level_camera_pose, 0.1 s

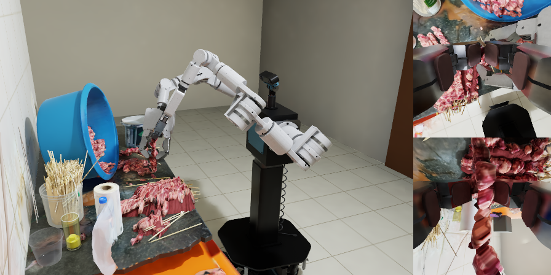R -264 718 1642, -9 70 -70, 99 1 -12, 19. L -255 600 1645, -51 86 0, 2 1 100, 13. Base. Head 0 26. Camera 1640, 0 34 94, 100 0 0
R434680660491570430599501488019 L436650661449586500502501600013 B500500500 E500500

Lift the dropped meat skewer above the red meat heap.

R434679660491571430599501488018 L436648661450586500502501600013
